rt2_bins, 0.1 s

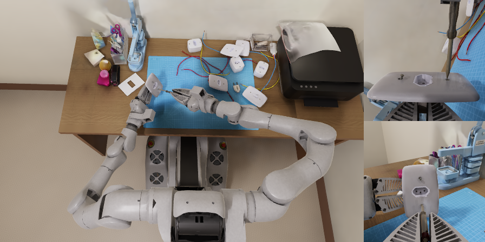R 537 80 132, 48 77 -42, 85 -53 -1, 12. L 601 205 93, 95 -30 -1, -15 -44 -89, 12. Camera -15 55 1252, 34 -1 -94, 1 -100 2

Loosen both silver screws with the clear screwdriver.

0 128 128 128 128 128 128 255 128 128 128 128 128 128 255
